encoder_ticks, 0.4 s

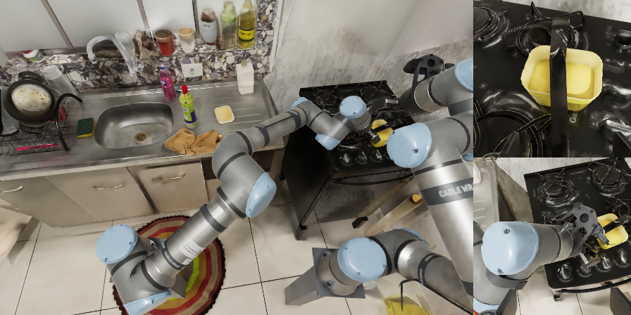R joints -73 -52 -111 -77 81 16, 372 -427 606, 51 0 -86, -2 -100 -1, 88. L joints -139 -155 -33 -42 83 8, 538 -523 318, 31 -56 -77, -87 -50 1, 88. Camera -193 4 1159, 56 2 -83, 6 -100 1
1220,1453,782,1175,2969,2232,88,462,283,1671,1565,2993,2138,88

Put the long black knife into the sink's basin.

1220,1453,782,1175,2969,2232,88,463,257,1701,1561,2992,2139,44
